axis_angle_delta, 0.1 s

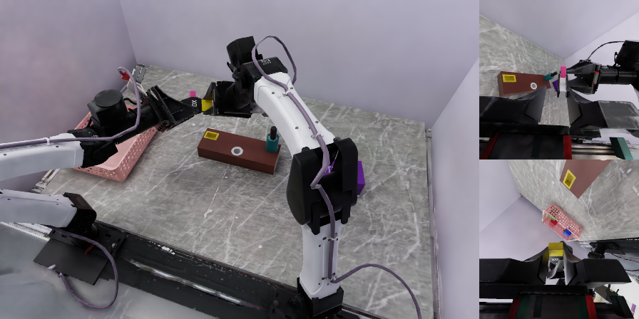R 339 70 254, 32 55 -77, -77 -32 -55, 30. L 311 114 248, 86 -51 -2, -31 -56 77, 46. Camera -211 -204 799, 59 21 -78, 33 -95 -1

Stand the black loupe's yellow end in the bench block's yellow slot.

right position: 0.0 0.0 0.0; rotation: 0.59 0.51 0.63 0.1; gripper: 0.0
left position: 0.3 0.0 2.0; rotation: -0.63 -0.76 0.16 2.9; gripper: 4.6
